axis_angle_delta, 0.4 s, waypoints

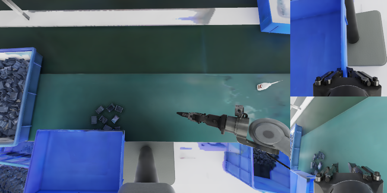R 337 -164 132, 25 75 -61, 5 -64 -77, 28. L -53 333 68, 22 -34 -91, -97 0 -23, 11. Camera 290 3 710, 22 1 -97, 0 -100 -1

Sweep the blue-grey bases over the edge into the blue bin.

right position: 2.3 10.2 -2.5; rotation: 0.96 0.25 -0.15 7.3; gripper: 2.6
left position: -9.0 -0.4 -3.4; rotation: 0.19 0.98 0.06 1.6; gripper: 0.0
